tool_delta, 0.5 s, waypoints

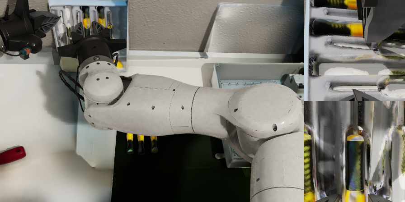R -85 745 639, -22 24 94, -97 0 -23, 21. L -157 735 641, 64 33 70, -8 93 -36, 0. Camera 922, 8 86 50, 100 -9 0

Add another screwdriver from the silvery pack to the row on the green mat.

R501502493500500500479 L495497499500500500501
